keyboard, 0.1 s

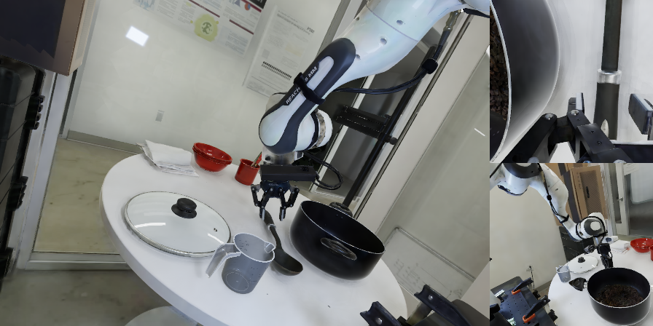R 207 296 709, 33 94 0, -94 33 -8, 46. Camera 338, 10 24 96, 92 -38 0

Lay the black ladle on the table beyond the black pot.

> f2
